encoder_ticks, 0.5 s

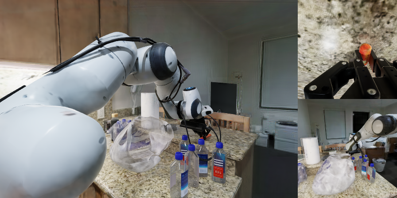R joints 6 48 -8 -80 0 156 15, 844 -19 132, 46 -9 -88, 21 98 0, 18. Camera -67 -265 435, 81 59 -7, 59 -81 -1
2111,2600,1958,1135,2049,3826,2213,18

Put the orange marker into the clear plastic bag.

2095,2522,1984,1079,2057,3787,2149,0
